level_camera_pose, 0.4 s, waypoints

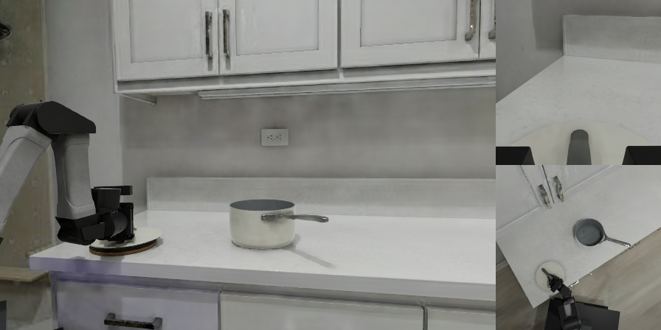R -362 247 931, -9 10 99, 100 -1 10, 19. Camera 283, 0 5 100, 100 1 0
R410562483491510599600499510019

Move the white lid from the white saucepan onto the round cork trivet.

R408563482490511599600501510000
